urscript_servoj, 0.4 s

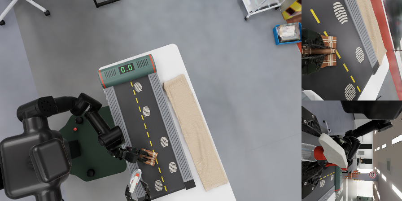R joints 95 -111 -45 -80 -94 -55 87, 332 -247 242, -15 99 -5, 99 15 0, 70. L joints -27 10 -58 -106 54 49 49, 432 -159 80, 67 -40 -63, -51 -86 0, 12. Camera 490 21 1477, 4 12 -99, 97 -25 1
servoj([1.6649, -1.9384, -0.7865, -1.3891, -1.6375, -0.9524, 1.5210]) # right
rq_move(67) # right
servoj([-0.4689, 0.1795, -1.0084, -1.8440, 0.9480, 0.8471, 0.8611]) # left
rq_move(223) # left

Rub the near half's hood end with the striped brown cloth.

rq_move(66) # right
servoj([-0.4933, 0.1769, -1.0355, -1.8257, 0.9722, 0.8238, 0.8767]) # left
rq_move(255) # left
